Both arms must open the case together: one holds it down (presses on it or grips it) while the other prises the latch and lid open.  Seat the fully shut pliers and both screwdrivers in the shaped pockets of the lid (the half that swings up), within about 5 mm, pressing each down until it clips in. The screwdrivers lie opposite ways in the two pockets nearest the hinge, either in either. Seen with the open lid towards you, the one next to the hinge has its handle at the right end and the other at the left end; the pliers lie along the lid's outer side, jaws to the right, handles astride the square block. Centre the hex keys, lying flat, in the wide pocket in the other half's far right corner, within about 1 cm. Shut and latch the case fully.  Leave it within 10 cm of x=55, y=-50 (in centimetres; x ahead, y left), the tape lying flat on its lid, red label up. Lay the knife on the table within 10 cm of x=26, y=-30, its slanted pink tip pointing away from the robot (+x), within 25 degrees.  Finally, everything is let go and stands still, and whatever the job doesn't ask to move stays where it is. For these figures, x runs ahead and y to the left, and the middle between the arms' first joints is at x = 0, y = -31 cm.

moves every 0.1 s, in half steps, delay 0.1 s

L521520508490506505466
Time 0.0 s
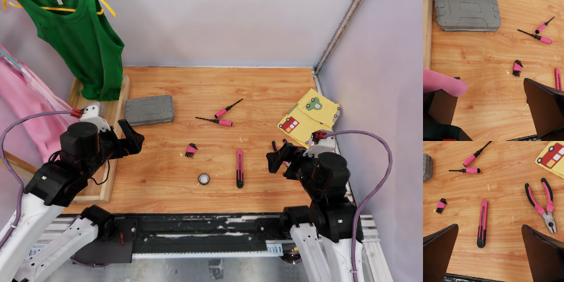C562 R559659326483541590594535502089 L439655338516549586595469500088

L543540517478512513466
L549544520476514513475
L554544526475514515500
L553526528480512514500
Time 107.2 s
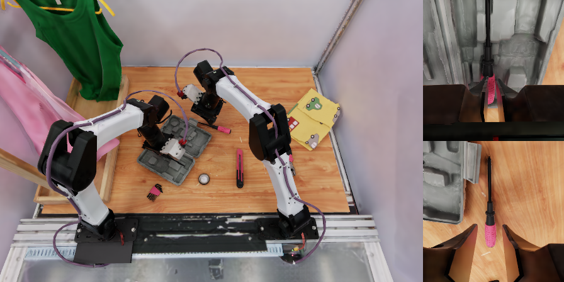C562 R502696382473596510535500594036 L456703344527595485453499412011

R508552517 L501424498
R508544521 L499410497
R506548518 L501394491504494500540
R502552513 L497390475503486502540
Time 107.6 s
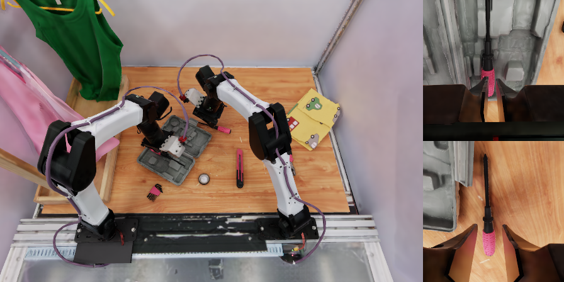C562 R503702383474596510536500593036 L455698345526595484453498412017

R499550509 L491410445502472508532
R499546509 L490432428503460511505
R499540509 L486454415501450514500
R500538507 L481474404498442515500
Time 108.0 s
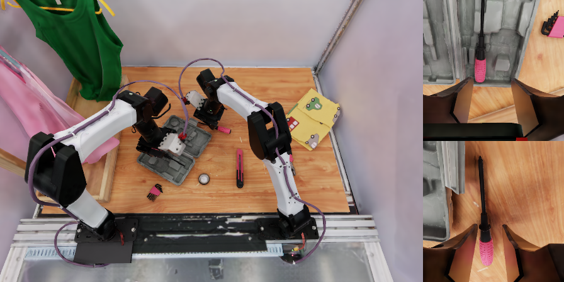C562 R503706384473596511537499593036 L455688339525596489462499407053

R501534503 L480482410500438516500
R502530501 L481484416501436517500
R503526502498498499465 L483486420504436516500
R503524502498498499465 L486488423507434516500
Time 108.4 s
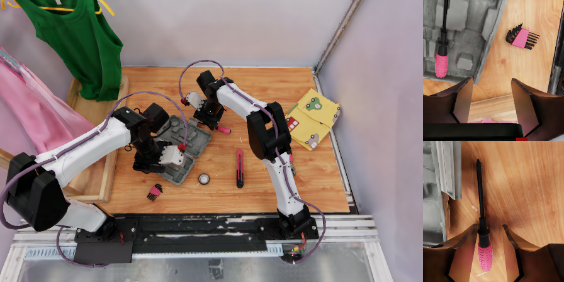C562 R503707384473595512537499593030 L452687323518598491485494401054

R502524504498498499476 L486494423508434514500
R503524502497498498487 L487498424508432514500
R503512502497498498487 L488500427509432512500
R502500501497498498487 L490502428509432512500
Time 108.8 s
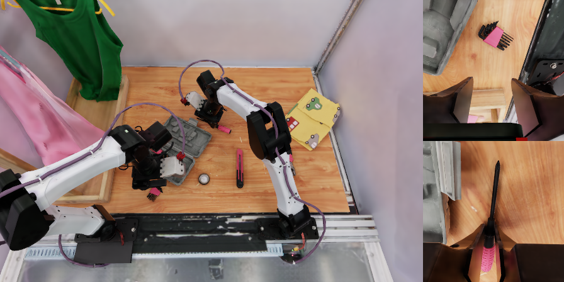C562 R503707384472595512536499593014 L449688310510599496511494401054

R502490501 L490502435507436511500
R502480501 L491502441508442510500
R501454503 L494500456508450507500
R498428503 L493498465506460506500
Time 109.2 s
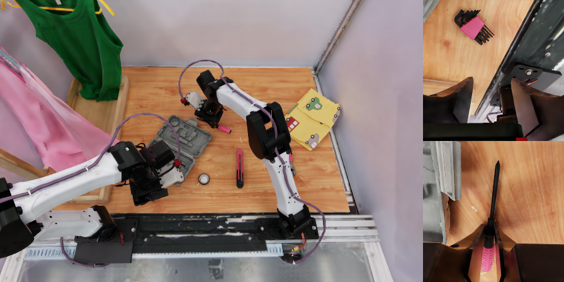C562 R503707384473596511536499593014 L448690301504600499533498406054

R493404508 L495494481505470503500
R494396506 L496492491504480500500
R477420477498502499490 L497492498504488500500
R462450447494504499490 L497490498504492500500
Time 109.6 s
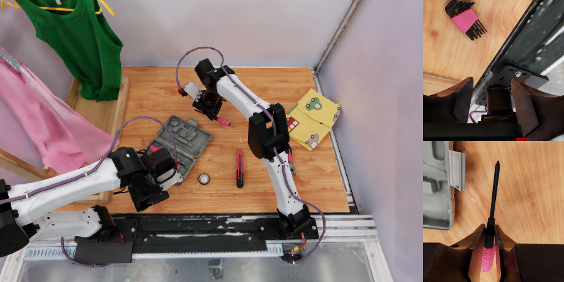C562 R501695387471595514536497593014 L447691296501600500546499411054

R448474424492508498490 L497490501504494500500
R451474435494506499490 L497490501
R443462435499510502490 L497492501
R443446444504514505490 L500492500
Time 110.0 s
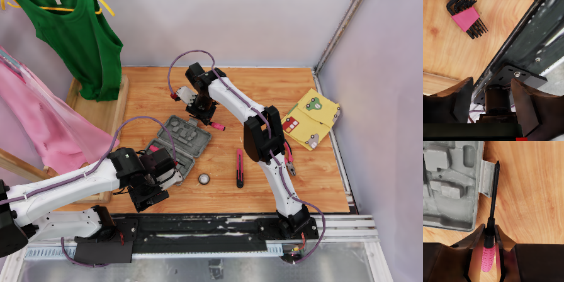C562 R495696379474596509536501593014 L447690296501600501549500413054

R437442438506516506490 L500494500
R450442455508514507490 L502496501
R440446452509514508490 L503498502
R439454451509514508490 L505498503
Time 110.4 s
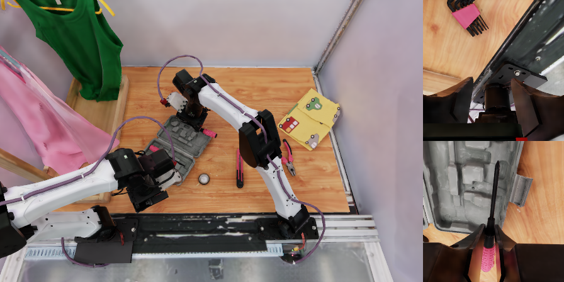C562 R487694371475596509539502592014 L446690296501600502549501413054

R433460445509518508490 L505498503
R445458455508514507490 L505498503
R439460454508514510490 L505498503
R439464454508516510490 L505498503
